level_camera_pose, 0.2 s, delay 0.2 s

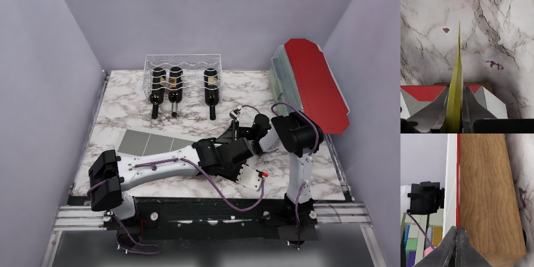R 76 779 407, -100 4 8, 5 98 21, 2. L 108 710 253, 48 87 11, -38 32 -87, 7. Camera 852, 0 87 49, 100 0 0
R519695352400504508505598521002 L527677313548587511462532413007

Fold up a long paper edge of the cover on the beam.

R519696352401505509506598519000 L521681305542590507463525410000
